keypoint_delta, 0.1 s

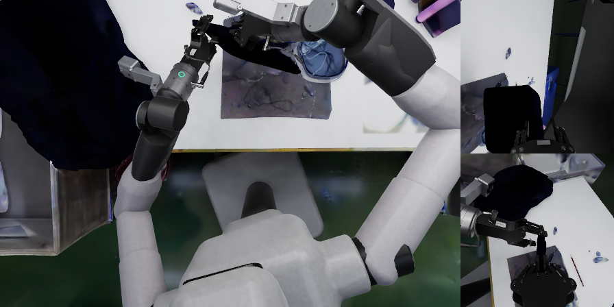R -51 701 224, -63 75 20, 31 0 95, 9. L -112 736 231, 29 56 78, -5 -80 59, 49. Camera 1050, -9 99 -7, 100 9 0

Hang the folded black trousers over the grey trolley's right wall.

R500498501502500508497500491 L497499494496484513498518487
